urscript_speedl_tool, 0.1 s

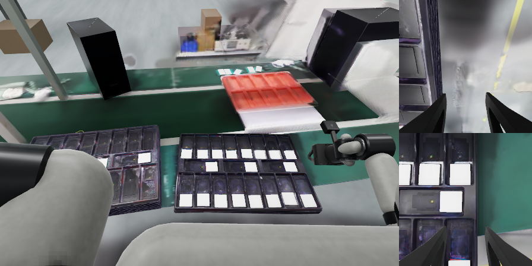R 432 567 427, -1 86 52, 100 1 0, 41. L -412 583 199, -8 100 -1, 24 1 -97, 41. Base. Camera 656, 1 73 69, 100 -2 0

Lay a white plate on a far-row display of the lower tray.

speedl(in_tool([0.005, -0.005, -0.004, 0.01, 0.03, 0.00]), a=5) # right
rq_move(136) # right
speedl(in_tool([-0.029, -0.005, -0.003, 0.00, -0.02, -0.03]), a=5) # left
rq_move(135) # left
set_base([0.000, 0.000, 0.00])
